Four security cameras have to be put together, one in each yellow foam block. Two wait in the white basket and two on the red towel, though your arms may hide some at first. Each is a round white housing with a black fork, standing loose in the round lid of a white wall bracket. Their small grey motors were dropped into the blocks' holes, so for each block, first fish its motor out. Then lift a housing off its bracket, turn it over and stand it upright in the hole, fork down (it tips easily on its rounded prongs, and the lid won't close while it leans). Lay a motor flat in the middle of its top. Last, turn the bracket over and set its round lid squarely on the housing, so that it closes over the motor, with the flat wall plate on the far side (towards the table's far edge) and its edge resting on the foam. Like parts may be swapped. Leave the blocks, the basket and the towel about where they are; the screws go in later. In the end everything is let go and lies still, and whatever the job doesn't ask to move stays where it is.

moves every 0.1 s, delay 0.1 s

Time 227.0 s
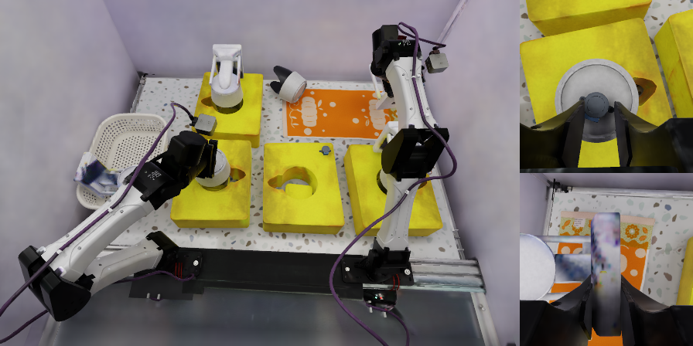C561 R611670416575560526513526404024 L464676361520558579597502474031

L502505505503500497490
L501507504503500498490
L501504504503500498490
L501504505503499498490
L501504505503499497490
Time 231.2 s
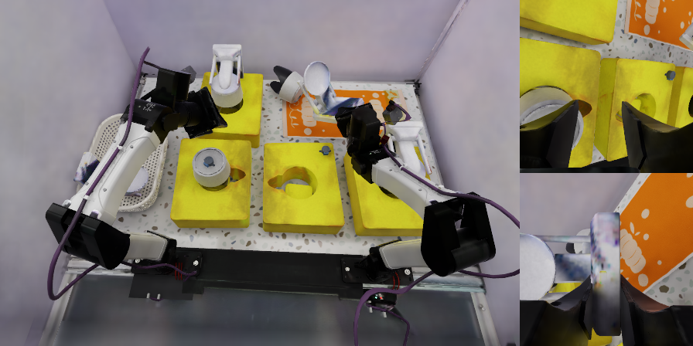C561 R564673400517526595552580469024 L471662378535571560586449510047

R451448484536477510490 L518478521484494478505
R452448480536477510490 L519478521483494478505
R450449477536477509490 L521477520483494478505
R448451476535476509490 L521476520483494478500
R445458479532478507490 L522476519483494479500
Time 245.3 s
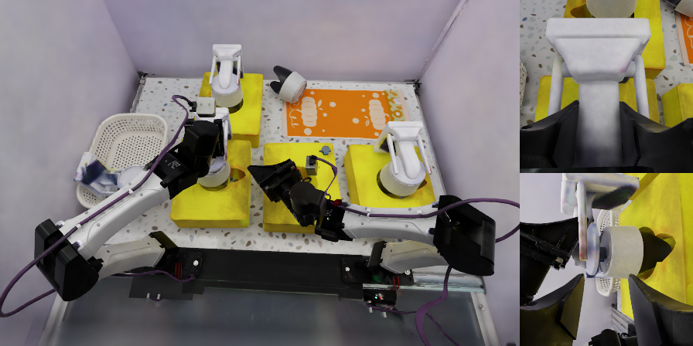C561 R496673349449516584528596498049 L464669375501541591600501499040

hold
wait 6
L498501498501500499490
L496502497
L495503496503500499490
L493504495504500498490
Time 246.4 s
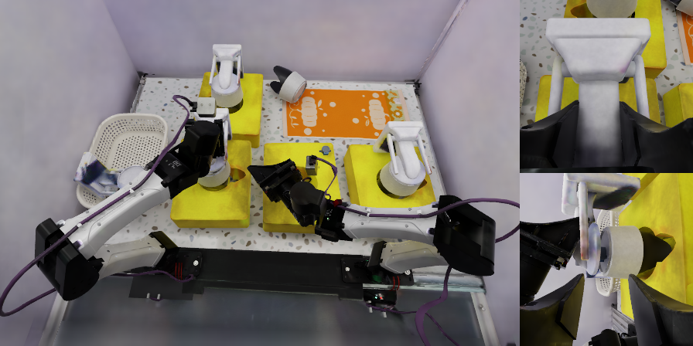C561 R496673349449516584528596498049 L464670375500541591600501499040

L493504496504500498490
L495502498504500498490
L498500500504500498490
L499501500503501499490
hold
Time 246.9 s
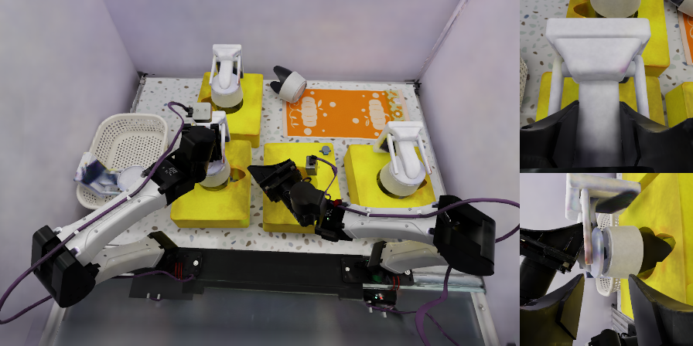C561 R496673349449516584528596498049 L463672374500539592600499500040

hold
hold
hold
hold
hold
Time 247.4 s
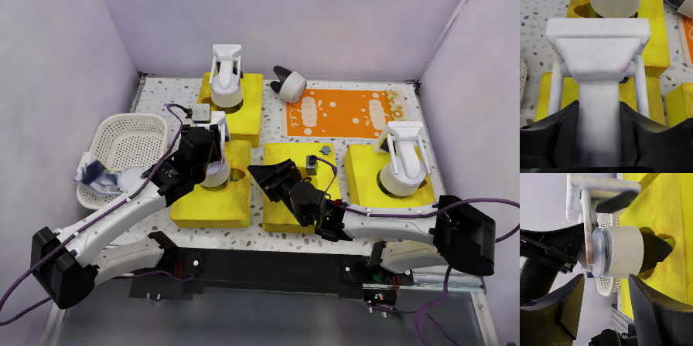C561 R496672349449516584528596499049 L462672374501538592600499500040

hold
hold
hold
hold
hold
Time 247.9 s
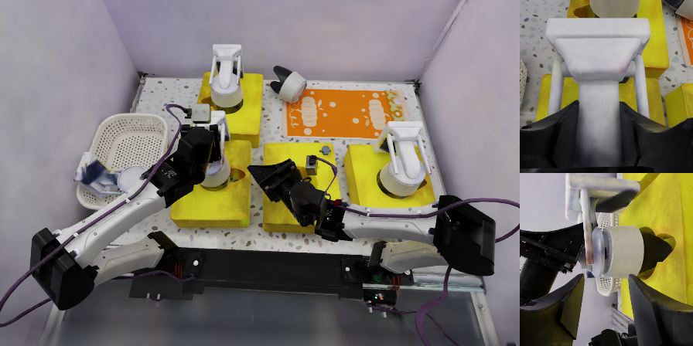C561 R496672349449516584528596499049 L462672374501537593600499499040

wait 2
L500502500
L501504501498500501490
L501506501
L501507502498500502490
L502508502497500502490
L502509502497500502490
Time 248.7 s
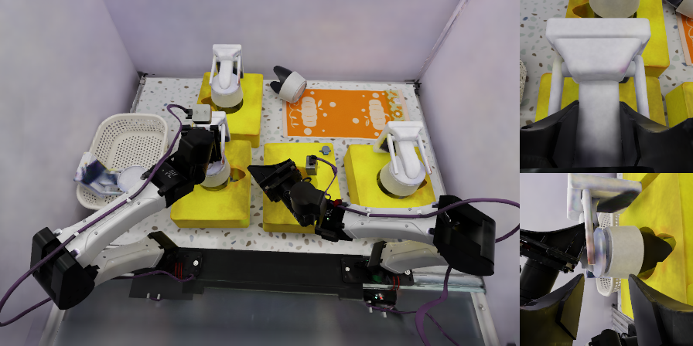C561 R496672349449516584528596499049 L462673374501538592600499499040

L502509502497500502490
L501508502497500502490
L501508502497500502490
L502509502497500502490
L501507502498500502490
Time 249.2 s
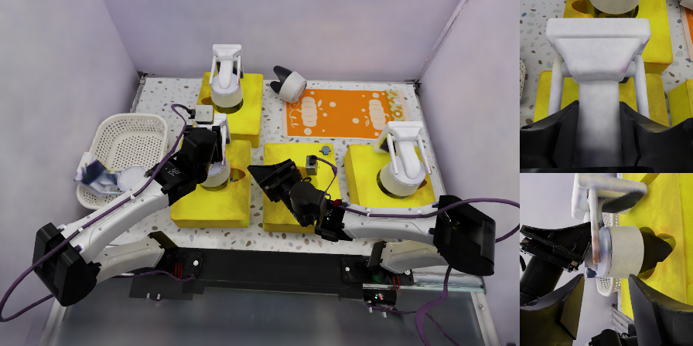C561 R496672349449516584528596499049 L463675374501540591600501499040

L501505501
L501504501
L501505501
L501505501
L501505501
L500504500
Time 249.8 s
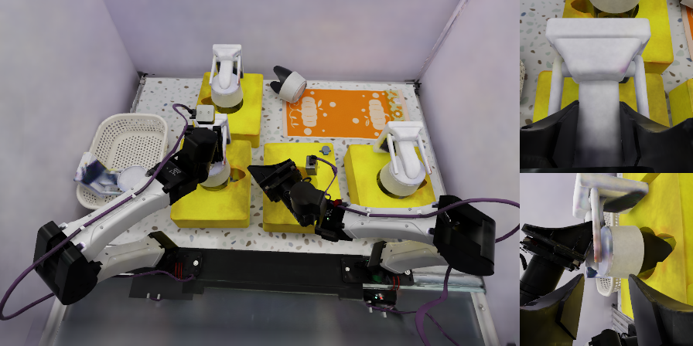C561 R496672349449516584528596499049 L463675375501540591600501499040

L500504500
L500504499
L500503499
L499502499
L498502499
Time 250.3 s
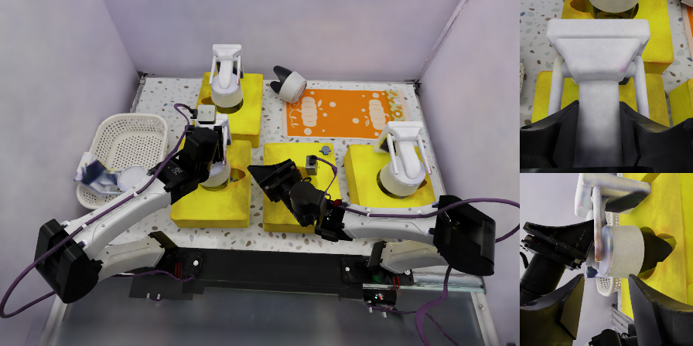C561 R496672349449516584528596499049 L463676375501541591600502499040

L498502499
L499502498
L499502498
L499502499
L498502499
L498502499
L499502499
L499502499499499501514
L499502499499499501506
L498502499499499501505
L499502499
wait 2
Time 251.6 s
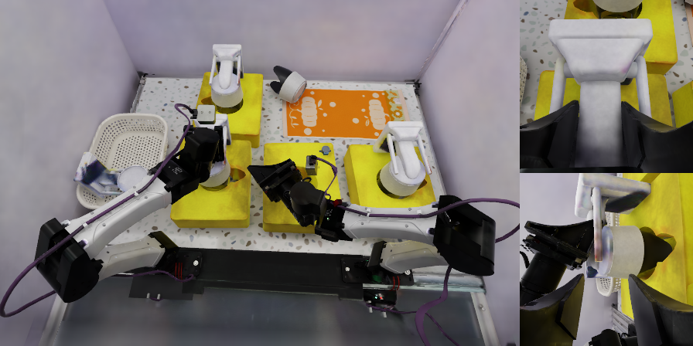C561 R496672349449516584528596499049 L463676375499541591600503500045

hold
L501497497
L501494495
L501490494
L501486493
L501480491
L501473490
L501464487503500497500
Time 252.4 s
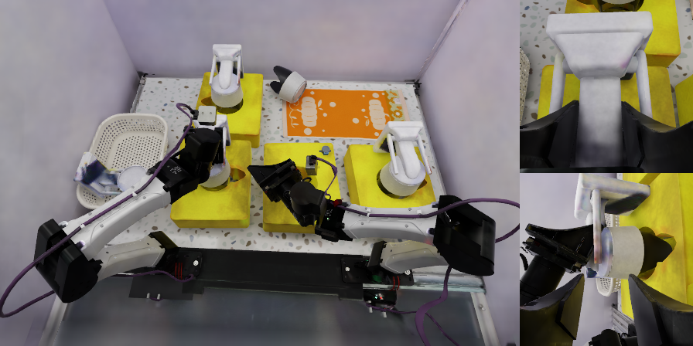C561 R496672349449516584528596499049 L462676373498544590600506499045

L502456486504499496500
L502453486505499496500
L501455487505498496500
L499468491504498496500
L498478496504498497500
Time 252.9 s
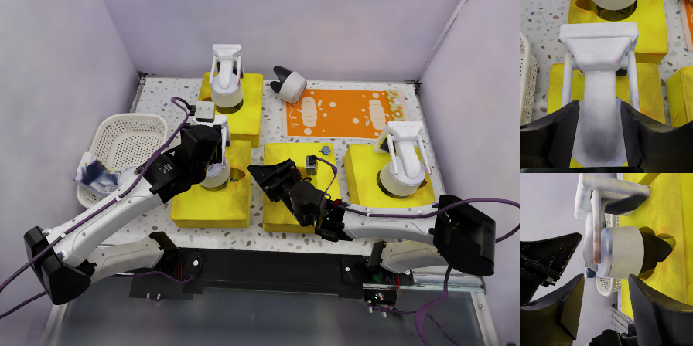C561 R496672349449516584528596499049 L463666367500545589600506497045

L498484499504498496500
L500483501505498496500
L502482502505499495500
L502481503506499495500
L503482503506499495500
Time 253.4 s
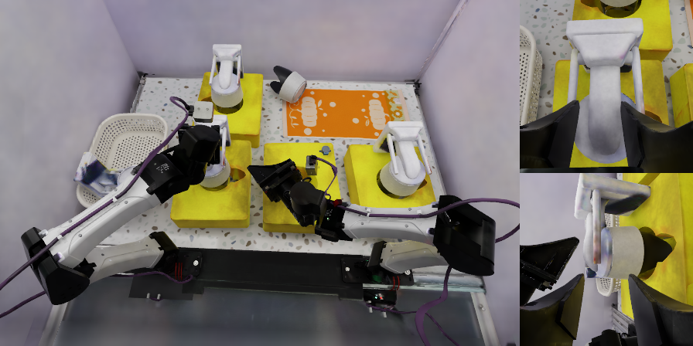C561 R496672349449516584528596499049 L462665366498546589600507499045

L503486502505499496500
L503491502503500497500
L503495503
L502498503
L502499502
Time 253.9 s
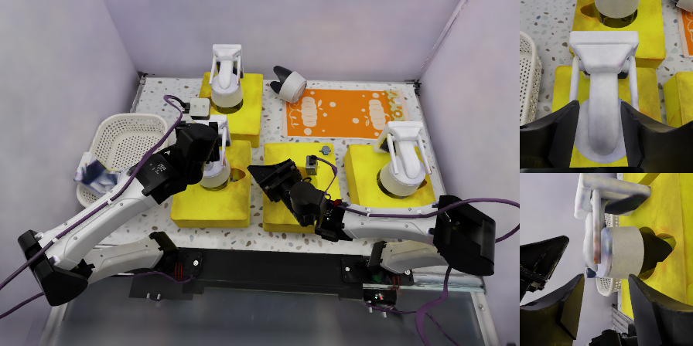C561 R496672349449516584528596499049 L462661366499542591600504500045

hold
hold
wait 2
R503499509500502501500
R506498518499503503500
R510496532498505505500
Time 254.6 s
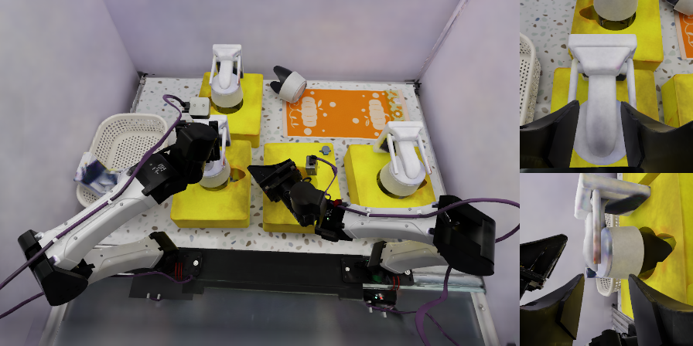C561 R496672349449516584528596498049 L463661367499541591600503500045

R513495543498507506500
R512492541498507507500
R509488540499506508500
R508483540499506510500
R510482545499506511500
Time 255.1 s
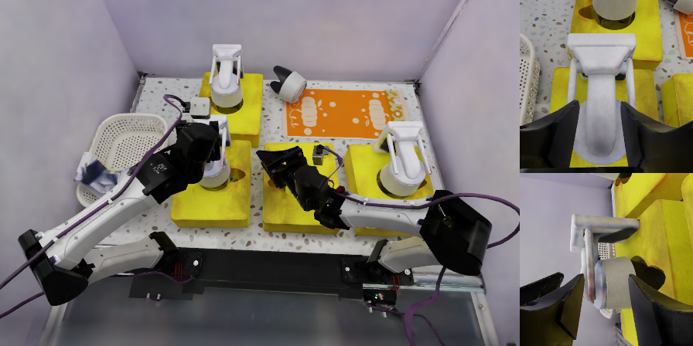C561 R502674363456518588524597492049 L463661367500542591600503499045

R509484536500505509500
R509484535500504509500
R509484536500504509500
R512483544500505510500
R511484537501505508500
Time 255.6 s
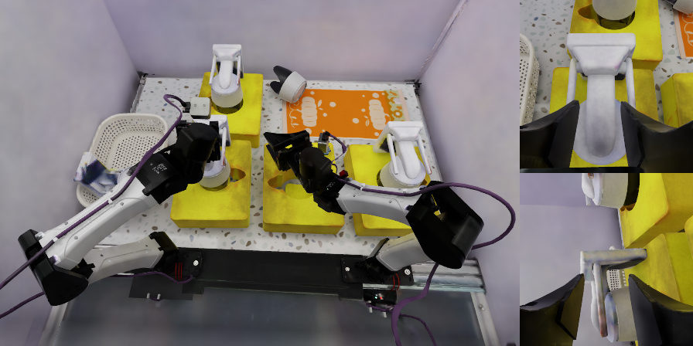C561 R507673377462517591515598488049 L463661367500542591600503499045

R511485535501504508500
R511485536501504509500
R515483544501505510500
R514484538501505509500
R514485536501504509500
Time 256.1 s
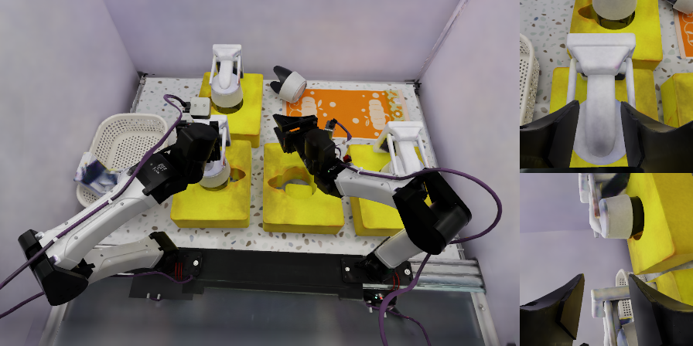C561 R514672392469516594506599485049 L463661367500542591600503499045

R513485535501504509500
R516484543501505510500
R516486536502505508500
R517487535502504508500
R517488535502503509500
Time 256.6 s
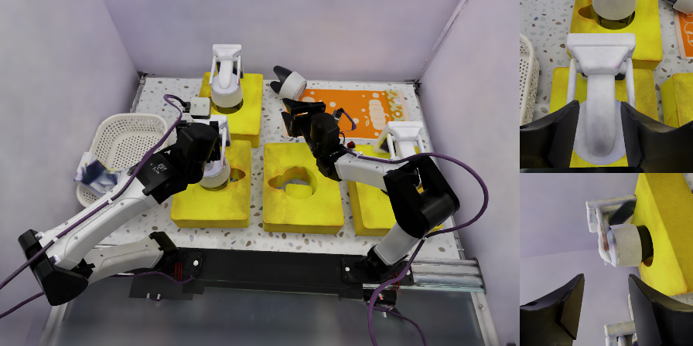C561 R520671405474515595498599483049 L463661367500542591600503499045

R520487543502504510500
R518487536502504508500
R518490535502504508500
R518490534503503509500
R522491541503504510500
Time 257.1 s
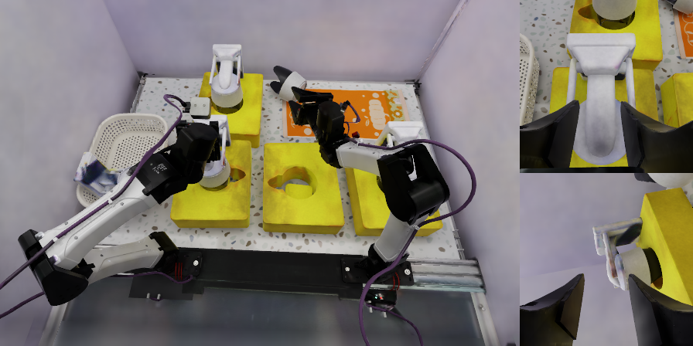C561 R527672417478515596489598483049 L463661367500542591600503499045

R521492535502504508500
R522493534502504508500
R520491534503503508500
R524493539503504509500
R522495533503504507500
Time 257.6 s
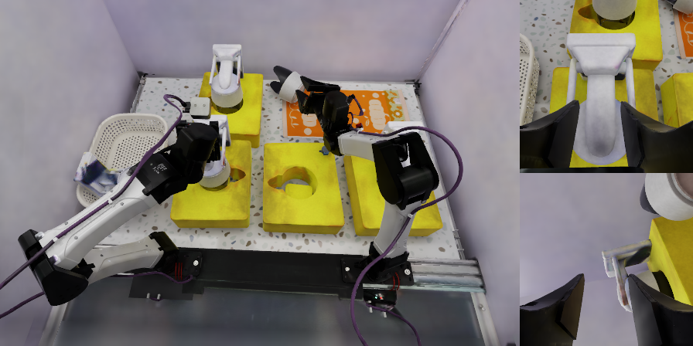C561 R535674430482513597480596483049 L463661367500542591600503499045

R523498532502504508500
R522498532503503508500
R525497538504503509500
R522497530503503507500
R522504527502503506500
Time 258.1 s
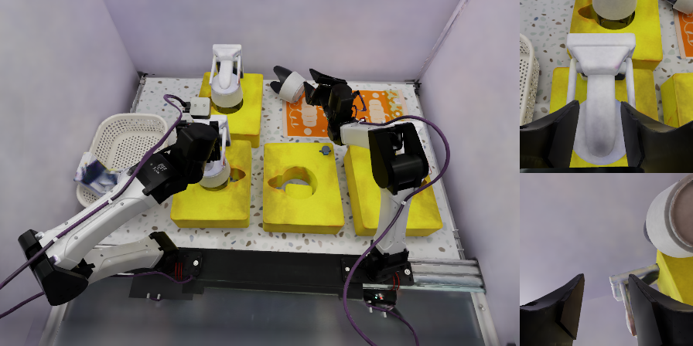C561 R543678442486513598471594484049 L463661367500542591600503499045

R520508526501503506500
R514503522502502505500
R513509517500502504500
R510512511499501502500
R506513509499501501500
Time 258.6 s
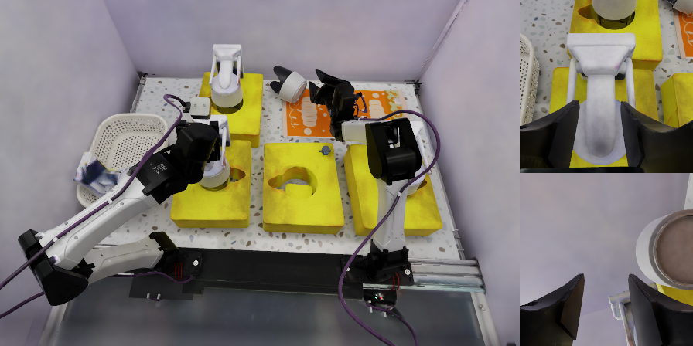C561 R548686448488515598466592482049 L463661367500542591600503499045

R506517508498501501500
R506512507
R506510506500501500500
R506507506500501500500
R506506506
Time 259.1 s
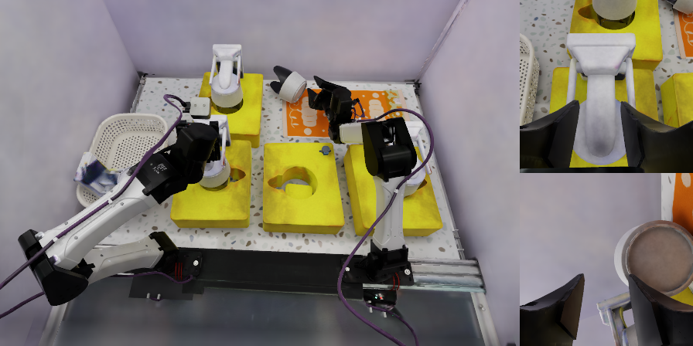C561 R548694449488520597466591477049 L463661367500542591600503499045

R506504506501501500500
R506502506501501500500
R507500506
R506500506501501501500
R506501506
